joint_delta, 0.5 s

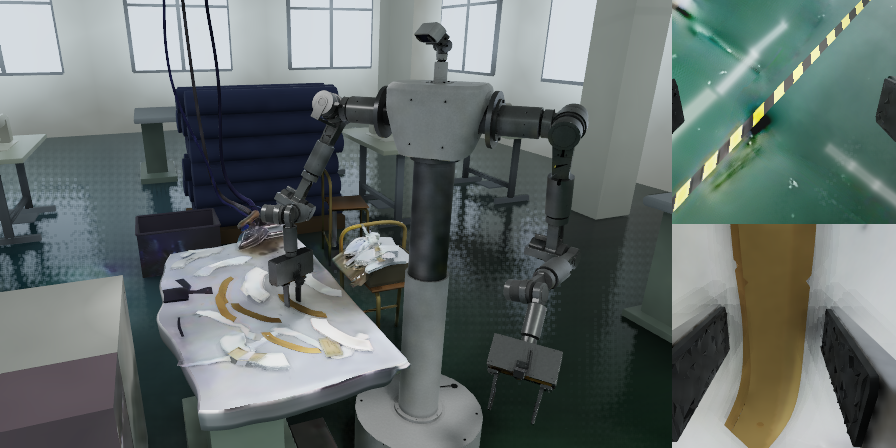R joints 111 -71 -104 -91 24 106 -62, 335 -365 19, 0 1 -100, 97 -24 0, 43. L joints -79 -88 105 -100 15 46 -21, 538 420 25, 71 -1 -70, 0 -100 1, 94. Torso joints 408. Base. Head -50 50. Camera 1618 550 877, -81 -47 -34, -50 87 0

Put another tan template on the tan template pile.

R560515509496527566457501 B500500500
